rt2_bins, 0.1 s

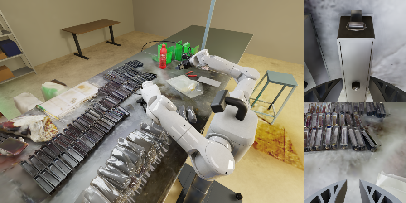R 490 -452 243, 82 -7 -57, -9 -100 0, 15. L 590 -131 36, 39 -28 -87, 58 82 0, 40. Camera 30 562 819, 44 -62 -65, -82 -57 0

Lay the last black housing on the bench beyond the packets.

0 128 128 128 128 128 128 210 129 129 127 128 128 129 136
